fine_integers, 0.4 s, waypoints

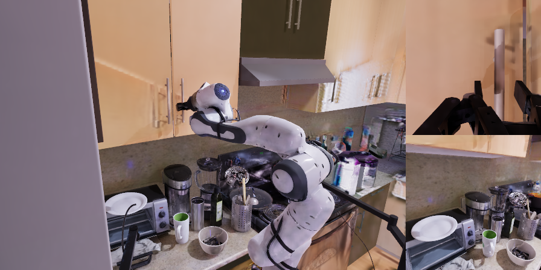R 592 46 731, 95 -6 -32, 7 100 1, 45. Camera -437 655 926, 79 -56 -27, -58 -82 0
59158,4552,73092,716,18933,-378,4477

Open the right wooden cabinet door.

59070,4536,73093,685,18865,-415,528
